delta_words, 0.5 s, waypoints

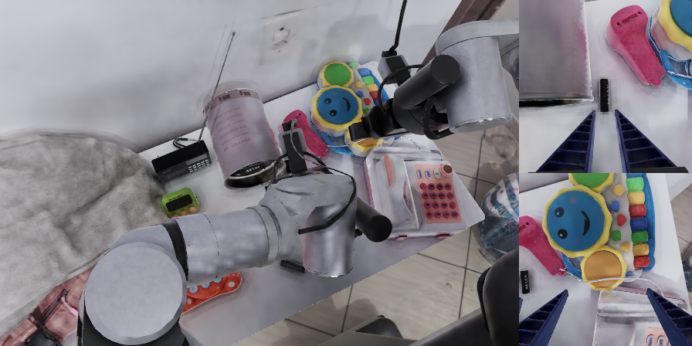R 237 649 341, -10 95 30, 98 3 21, 103. L 70 702 268, -8 81 58, 97 -6 23, 26. Camera 746, 0 93 37, 100 0 0

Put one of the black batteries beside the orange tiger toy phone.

R right 0 tipaway 0 open 1 L left 1 down 28 away 8 tipnear 1 open 1
